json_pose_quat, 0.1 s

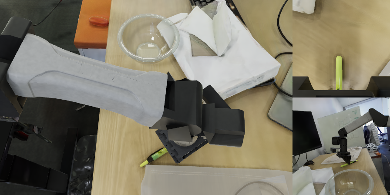R 523 -112 15, 21 14 -97, 47 -88 -2, 34. Camera 451 -234 542, 4 45 -89, 100 -7 0
{"arm": {"position": [0.523, -0.112, 0.015], "rotation": [0.042, -0.962, -0.240, -0.121], "gripper": 0.034}}

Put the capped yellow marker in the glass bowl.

{"arm": {"position": [0.525, -0.111, 0.017], "rotation": [0.042, -0.963, -0.236, -0.125], "gripper": 0.026}}
